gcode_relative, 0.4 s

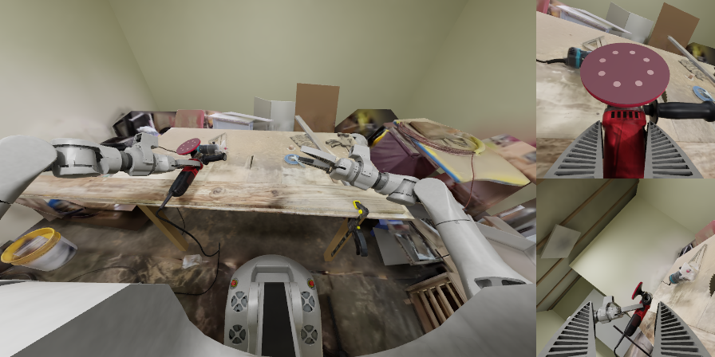R 352 -97 252, 37 92 15, 59 -11 -80, 91. L 430 372 146, 72 -31 -62, -14 -94 31, 64. Base. Camera -103 27 552, 74 0 -67, 0 -100 0

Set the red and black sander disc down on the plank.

T1 G91 G1 X0.0 Y0.0 Z0.0 A0.0 B0.0 C0.0 S92.5
T2 G91 G1 X-6.6 Y-70.3 Z27.0 A-15.0 B-3.2 C-6.4 S23.1
